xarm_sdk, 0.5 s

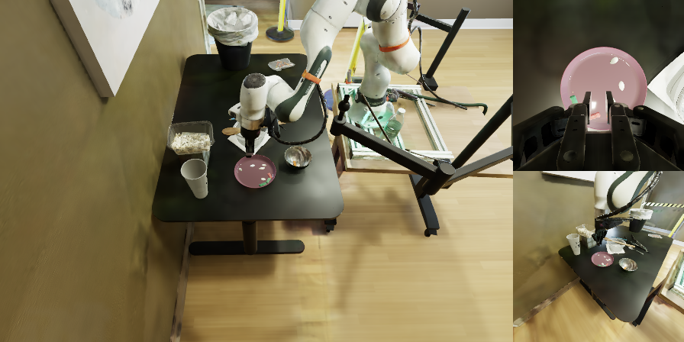R 532 327 157, 7 1 -100, 11 -99 -1, 20. Camera 464 1075 1037, 3 -60 -80, -100 -5 0
arm.set_servo_cartesian([531.7, 327.4, 156.6, -179.7, -3.9, 6.2])
arm.set_gripper_position(194)

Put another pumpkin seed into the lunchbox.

arm.set_servo_cartesian([487.5, 341.8, 104.3, -180.7, -3.0, -1.0])
arm.set_gripper_position(197)
